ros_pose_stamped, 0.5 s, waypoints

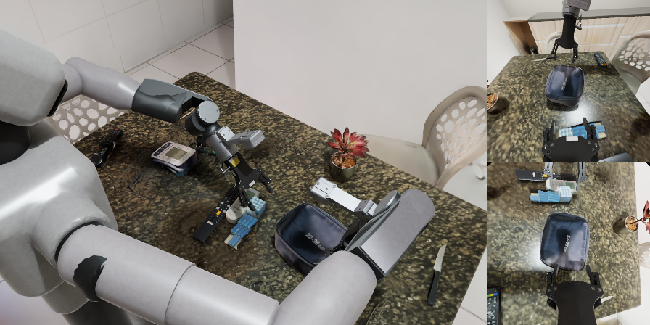R 474 -393 130, 19 38 -91, 98 2 22, 70. L 451 -152 103, 6 -73 -68, -100 -5 -4, 70. Camera -74 -579 927, 51 48 -72, 68 -73 0
right_pose: {position: {x: 0.4737, y: -0.3925, z: 0.1300}, orientation: {x: -0.670, y: -0.710, z: -0.208, w: 0.060}}
right_gripper: {position: 0.0704}
left_pose: {position: {x: 0.4508, y: -0.1521, z: 0.1031}, orientation: {x: 0.659, y: -0.637, z: 0.301, w: 0.264}}
left_gripper: {position: 0.0704}

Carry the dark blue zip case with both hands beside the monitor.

right_pose: {position: {x: 0.4805, y: -0.4428, z: 0.1075}, orientation: {x: -0.671, y: -0.711, z: -0.202, w: 0.053}}
right_gripper: {position: 0.0701}
left_pose: {position: {x: 0.4460, y: -0.1939, z: 0.1015}, orientation: {x: 0.670, y: -0.615, z: 0.316, w: 0.271}}
